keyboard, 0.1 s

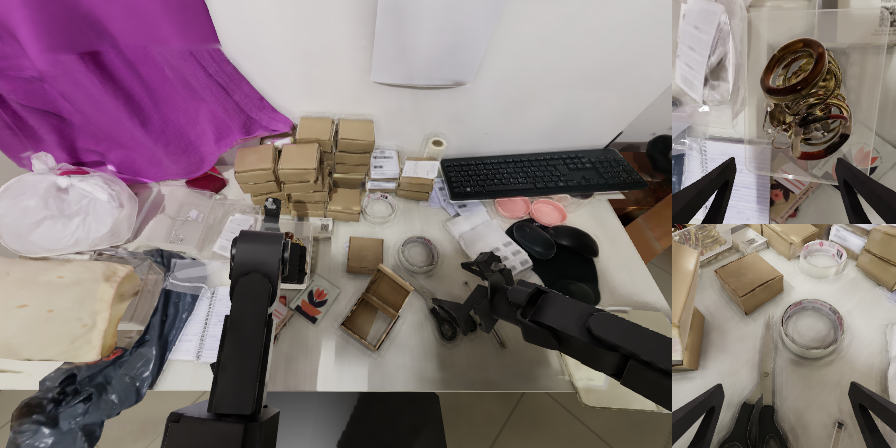R 220 557 199, -57 61 55, 70 1 71, 98. L -129 531 226, -14 95 28, 99 14 -1, 79. Base. Camera 624, -1 86 52, 100 1 0

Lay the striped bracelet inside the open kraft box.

L> d1 f4 w1 k1 x10
